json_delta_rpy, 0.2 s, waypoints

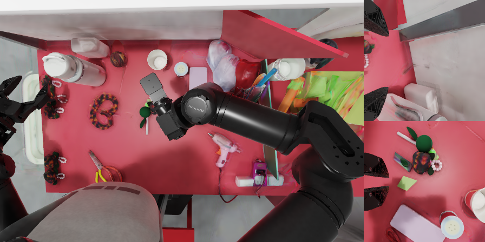R 244 -146 97, -2 3 -100, 51 -86 -3, 16. L 375 334 125, 78 -22 -58, -27 -96 0, 92. Camera 296 -203 848, -10 4 -99, -1 -100 -4

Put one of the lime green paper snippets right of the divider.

{"right": {"position": {"x": 5.7, "y": 3.3, "z": -16.4}, "rotation": {"roll": -1.0, "pitch": -0.1, "yaw": -11.0}, "grip": 0.42}}
